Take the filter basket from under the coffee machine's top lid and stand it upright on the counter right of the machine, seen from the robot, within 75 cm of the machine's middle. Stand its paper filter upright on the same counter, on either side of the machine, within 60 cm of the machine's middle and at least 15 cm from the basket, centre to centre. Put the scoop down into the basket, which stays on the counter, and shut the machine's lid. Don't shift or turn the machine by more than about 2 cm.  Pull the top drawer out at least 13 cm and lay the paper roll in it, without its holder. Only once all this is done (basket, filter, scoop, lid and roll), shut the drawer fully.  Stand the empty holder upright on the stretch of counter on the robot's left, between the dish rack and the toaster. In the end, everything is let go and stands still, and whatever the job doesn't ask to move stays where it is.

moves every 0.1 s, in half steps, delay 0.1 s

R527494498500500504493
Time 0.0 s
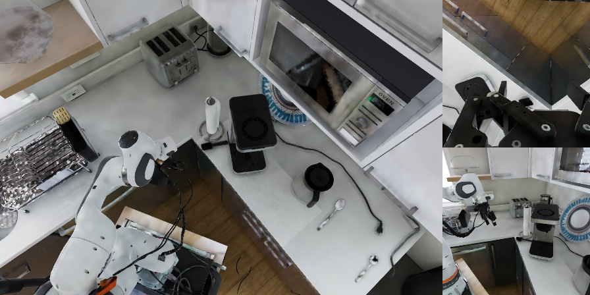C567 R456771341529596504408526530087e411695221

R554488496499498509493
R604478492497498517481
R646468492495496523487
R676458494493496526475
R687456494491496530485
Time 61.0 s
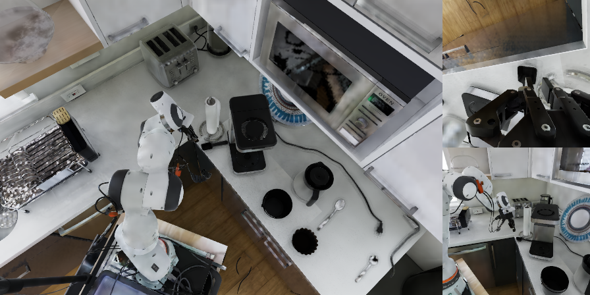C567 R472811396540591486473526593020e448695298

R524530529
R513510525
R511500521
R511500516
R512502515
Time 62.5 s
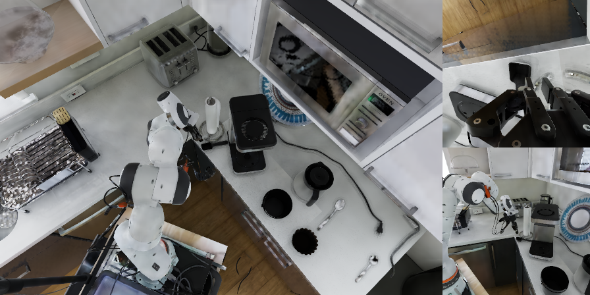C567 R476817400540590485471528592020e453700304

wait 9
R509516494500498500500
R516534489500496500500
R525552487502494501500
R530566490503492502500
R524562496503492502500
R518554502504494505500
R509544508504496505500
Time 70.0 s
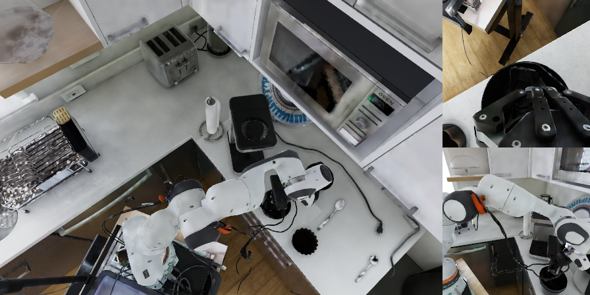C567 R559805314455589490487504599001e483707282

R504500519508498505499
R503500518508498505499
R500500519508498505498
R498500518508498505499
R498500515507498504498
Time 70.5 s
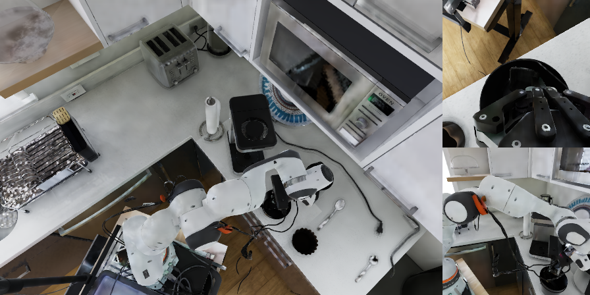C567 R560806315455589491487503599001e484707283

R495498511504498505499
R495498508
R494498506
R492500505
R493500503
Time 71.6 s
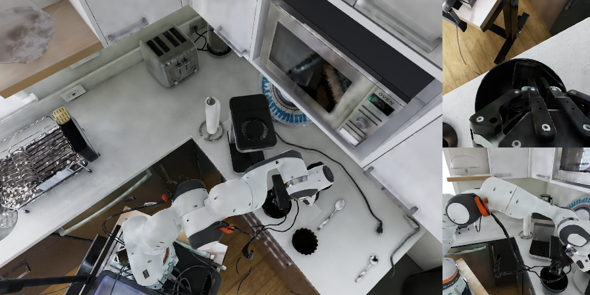C567 R560807316453588493486500599010e485709283

R498488499
R498486499
R498488499
R497488498
R495490497
R495494497
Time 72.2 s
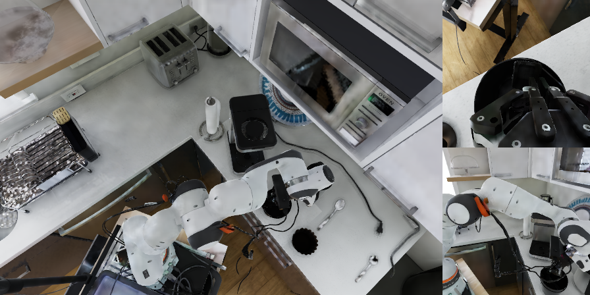C567 R560806317453588494485500599009e485709283

R493498496
R495496497499502502510
R498492496499502502510
R513466498499502502509
R527442503
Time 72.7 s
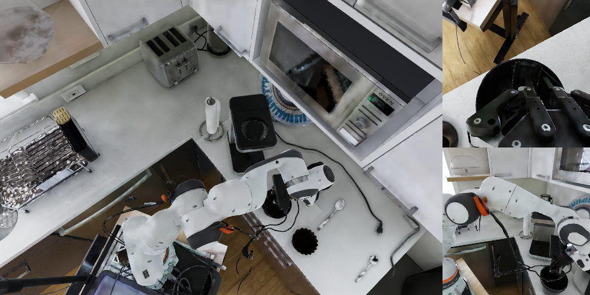C567 R560805316453588494486499599020e485708283

R533436492502508497500
R535440482507514493500
R520464444517532484500
R504480411525546478500
R491494382532558471500
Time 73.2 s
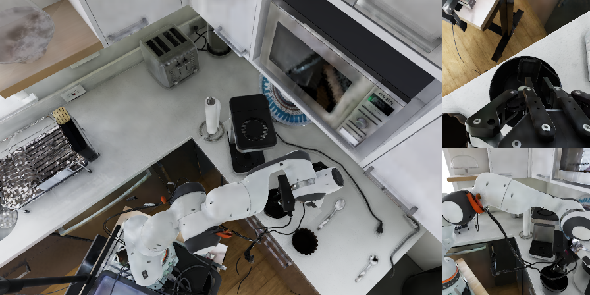C567 R565795312457590501493495600020e482705279

R475498366537564467500
R460506367539564463506
R452512373538562462506
R445536388534560460506
R441556397532560461500
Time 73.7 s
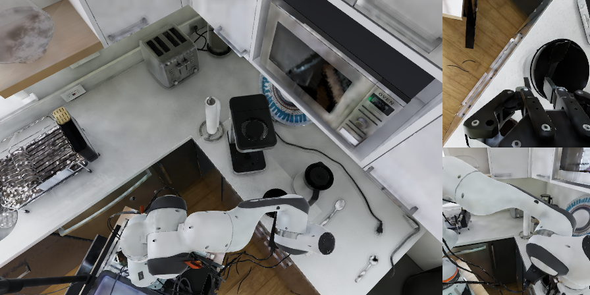C567 R566795288483592536528470591026e465691265

R438590410527560460500
R435614415523558460500
R433636423520556461500
R446604443510540473500
R452602444506538475500
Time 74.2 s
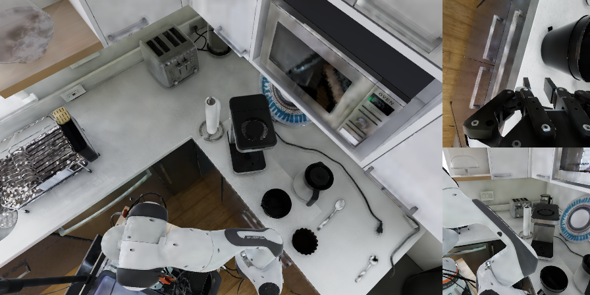C567 R556812273521582553548444567027e452686259

R474572455500528481500
R486586458502532478500
R493608458505536477500
R518620476504534479500
R536626492502532482500
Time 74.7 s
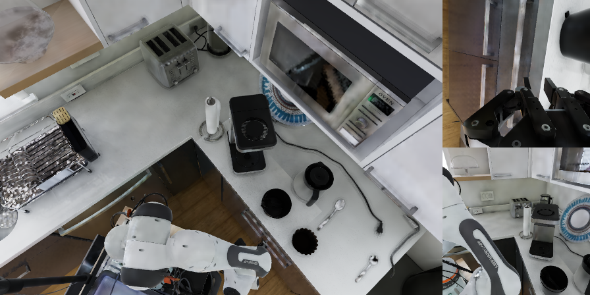C567 R551827269545572552552431550027e456687260

R553610509501522487500
R564594519499518490500
R552568511496510495500
R538546503495504497500
R524528496
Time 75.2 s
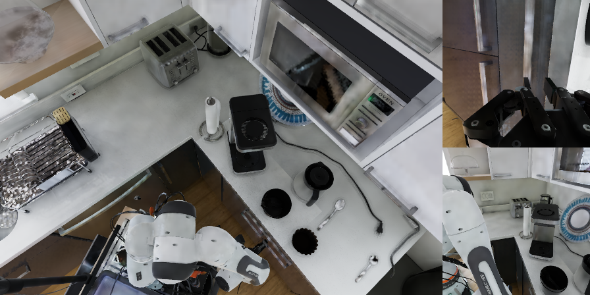C567 R556841272558566547553425540027e472694262

R515518491
R511514490
R508514491
R508516491
R505514492
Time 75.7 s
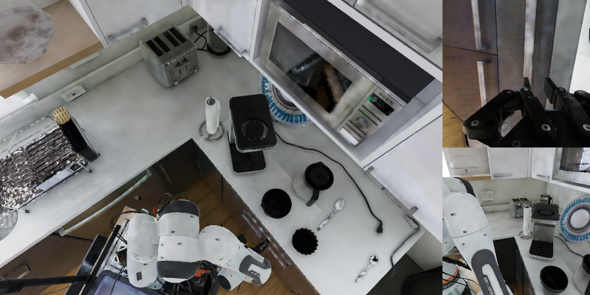C567 R558843272559566547552425540027e474696263

R501510494
R499506497
hold
hold
hold
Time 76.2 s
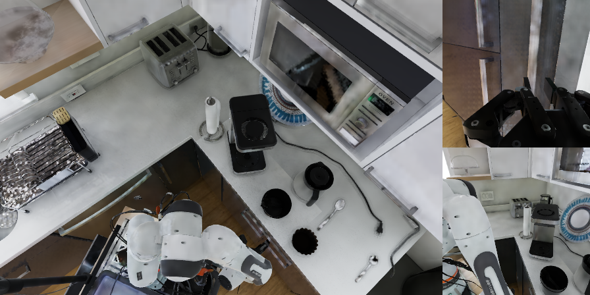C567 R559845271559567546552426541027e476697264

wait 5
R500496500
R500496500
R500496500
R501496503
R501496503
R499496502
hold
hold
hold
hold
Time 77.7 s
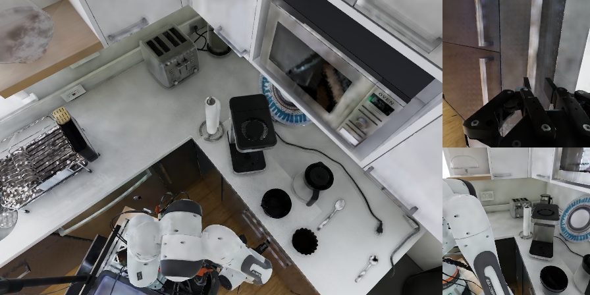C567 R559844271559567546552426542027e476697264

hold
R508514510
R519526519
R531540526
R540556530
R539560524
R534560517
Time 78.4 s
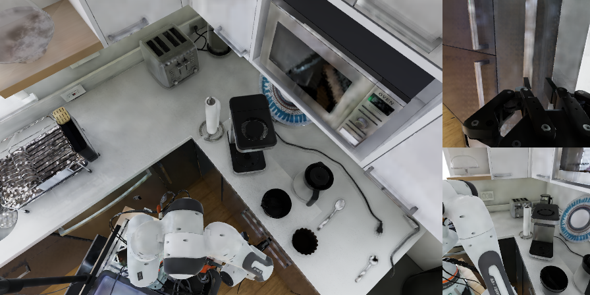C567 R562846275559566546553425540027e478698265

R527552510
R525542506
R520532503
R516526501
R513522498498498499473
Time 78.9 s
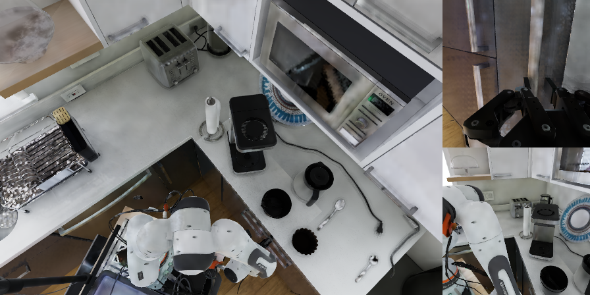C567 R565851277559567546553426540027e482702267

R510520499498498499473
R508520498497498501475
R513514501501498498484
R513514501501498498484
R513514501501498498484
R513514501
R513514501
R513514501
R513514501
R513514501
R513514501
R513514501
R513514501
R513514501
R513514501
R513514501
R513514501
R492514486
R472514469
R442514445
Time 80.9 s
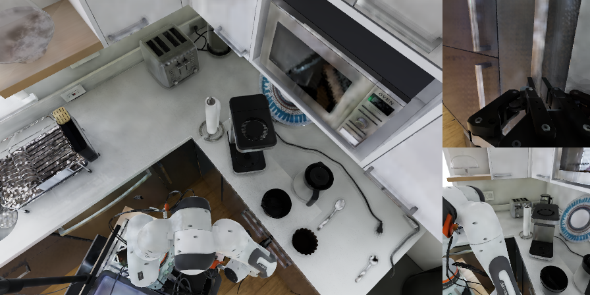C567 R565852277558568545554426541016e483703267

R412514422
R386514403
R365514388
R356514380
R354514379
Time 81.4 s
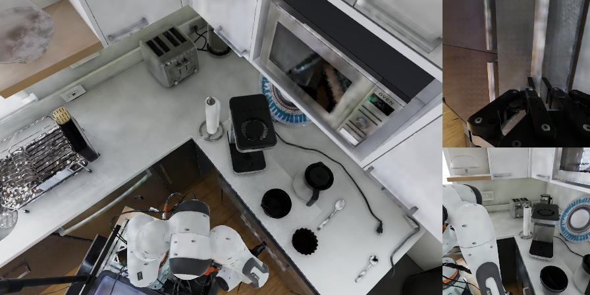C567 R555851269559565547552424540016e481701264

R359512382
R366512386
R383512401
R400512414
R420512429
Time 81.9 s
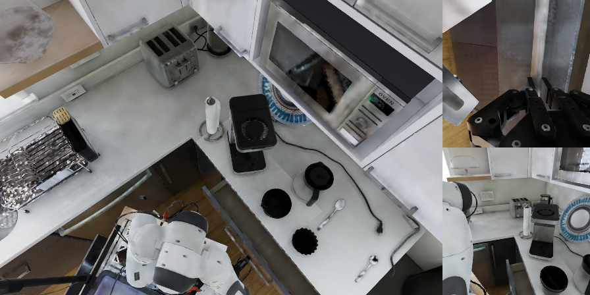C567 R534851253559566547552425540016e476697256

R435512441
R455512455
R469512467
R476512474
R480512476
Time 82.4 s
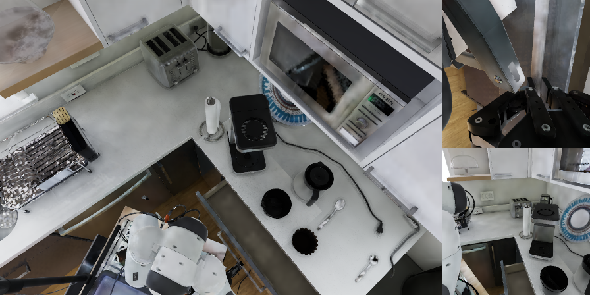C567 R527851247559566547552425540016e474696252

R480512476
R480512476
R480512476
R480512476
R482510479
R484508483
R490504489496500502514
R498500496496500502511
R485484486496500502514
R477466481497500501508
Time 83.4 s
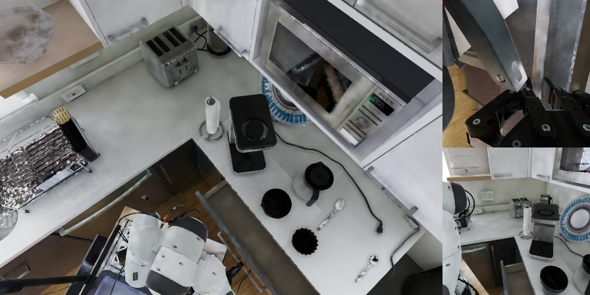C567 R527852246559567546553426541025e473696252

R477436488494494501500
R475412499492488502500
R494370532482474503500
R516338562472462504500
R521320595466456502500
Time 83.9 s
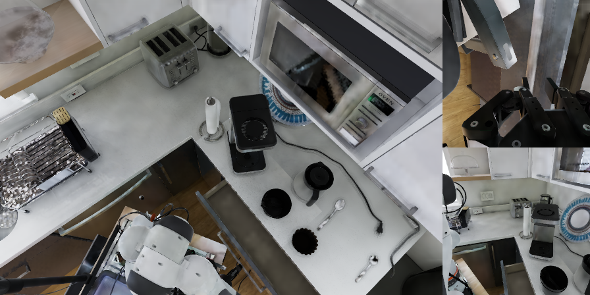C567 R525843244552573544551432552030e460690252

R518314615464456501500
R491328631468460499500
R466346637471466498500
R444366639472470499500
R430380638473472502500
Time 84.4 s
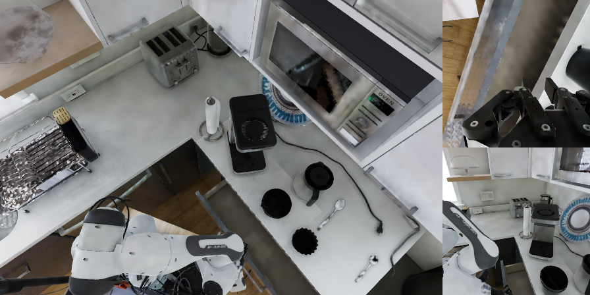C567 R530812267538583540534447578030e421684255

R426390630472474504500
R423396627472474506500
R424400622471474508500
R428402620470474510500
R433402623470474510500e424546531
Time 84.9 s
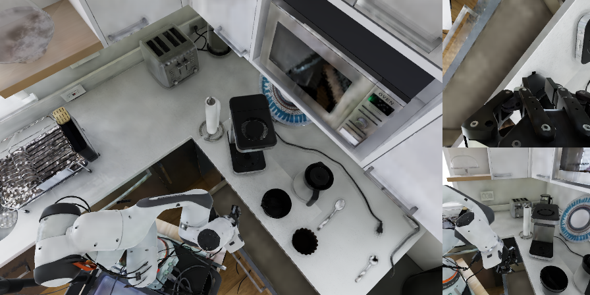C567 R521790296532589533516461591030e391692261

R437404628473474509500e455530526
R438412633474474507500
R437420635474474505500
R435434639477474500509
R431442641479474496509
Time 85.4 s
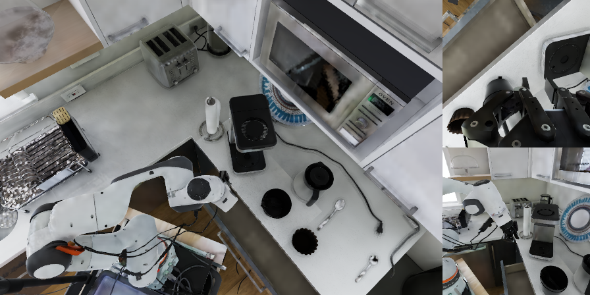C567 R511770324529592526498474596031e381699263

R428454642482474491515
R427462643484472488508e513490494
R426474645490472482516e513490494
R429482651493472477509
R430492657499472471519
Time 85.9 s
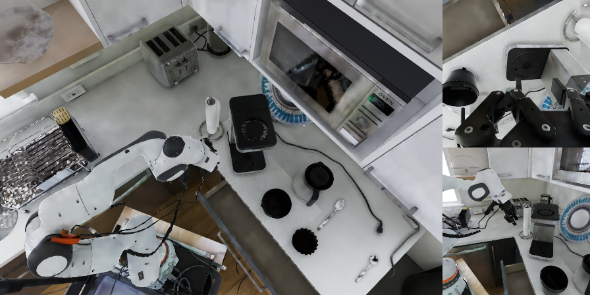C567 R496759354536589527476481595052e379700262

R431500660500472469511
R431504660502470466521
R430504661504470467512
R448512656505470465518
R467518651504470463510
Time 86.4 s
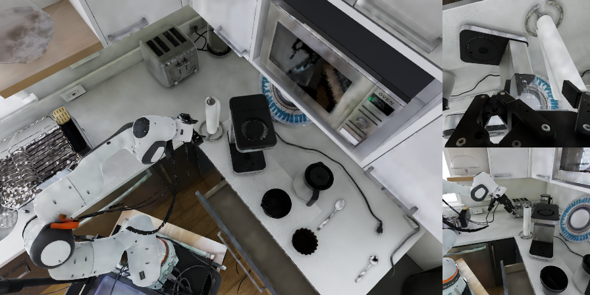C567 R480756385550576541452485586077e378701265

R509538633505468461508e551476596
R541554620507468459500e569472612
R555560593504470467500
R558560574503474476500
R544542544500484488500
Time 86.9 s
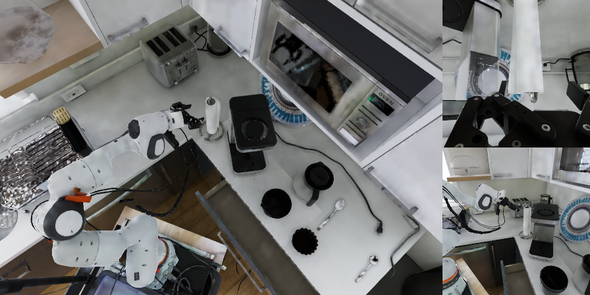C567 R478761408559556557432497573086e382701278

R529528525498490496500
R516514512496494500500
R509510508494496501500
R510510506494498501500
R511510505494498501500
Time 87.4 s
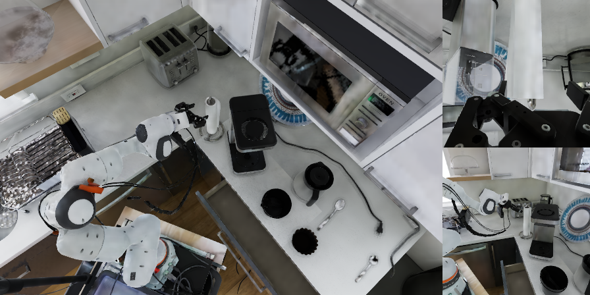C567 R481764412559553561428499570086e387699285

R511510505494500501500
R512508503
R508506503
R503504502
hold
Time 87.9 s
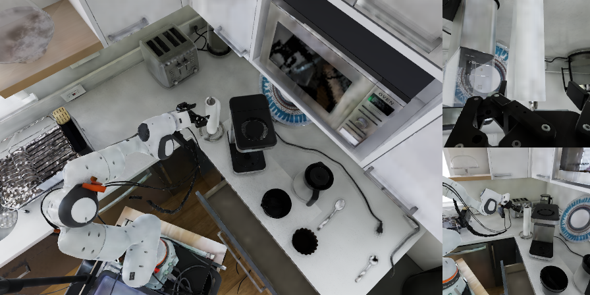C567 R483765413558554561428500569086e389698286

hold
hold
hold
hold
hold
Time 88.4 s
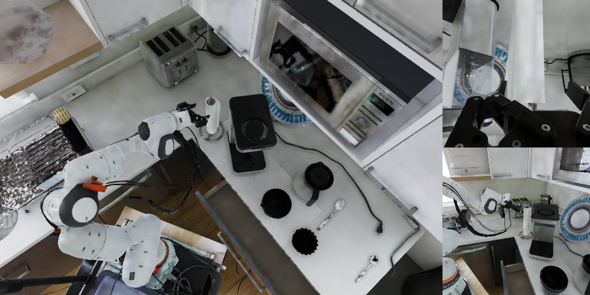C567 R482765413558555560428500569086e389698286

hold
hold
hold
hold
hold
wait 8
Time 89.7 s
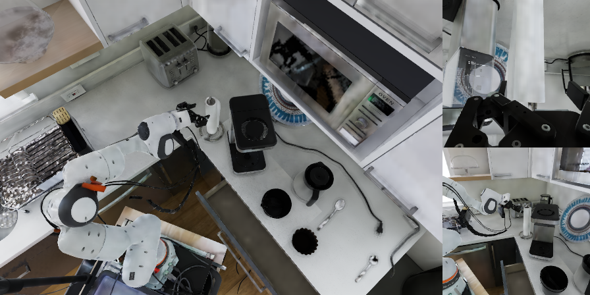C567 R482765413558554560428501569086e389699287

R514514511
R528528527
R545542545
R556544561
R550532559
R539518555506496501500
R521504546508494503500
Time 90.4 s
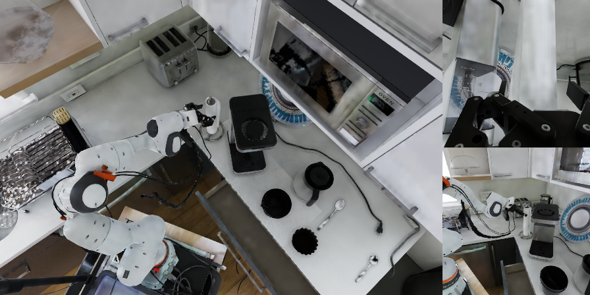C567 R491775418560556557430503571086e393701297

R508496540508494503500
R499490532508494503500
R495484527508494503500
R493482522508494503460
R495482520508494503460
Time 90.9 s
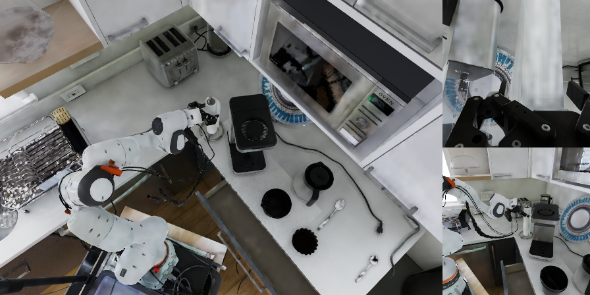C567 R493777421560556557430503571085e396703302

R496484518508494503460
R496484518508494503460
R495486516506494501460
R496490510505496503460
R497492505503498502460
